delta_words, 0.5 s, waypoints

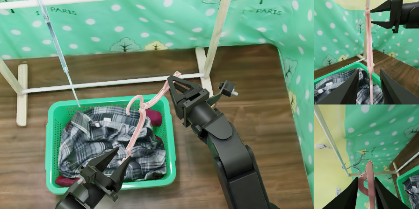R 36 810 398, -59 10 80, 6 99 -8, 27. L -84 894 249, 61 1 79, 79 -8 -61, 35. Camera 1156, 0 92 39, 100 0 0

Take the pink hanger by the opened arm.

R up 3 near 1 tipaway 1 close 27 L right 21 up 24 away 23 tipaway 2 tipright 2 open 1
